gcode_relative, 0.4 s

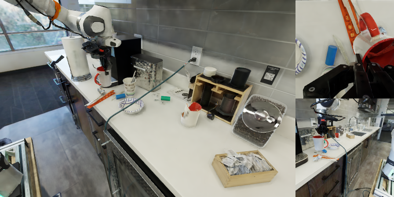R 580 227 179, -3 9 -100, 1 100 9, 7. Camera 248 -580 519, 54 66 -53, 78 -63 2

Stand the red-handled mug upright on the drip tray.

G91 G1 X17.9 Y56.8 Z-10.3 A-0.1 B0.0 C-3.8 S0.1
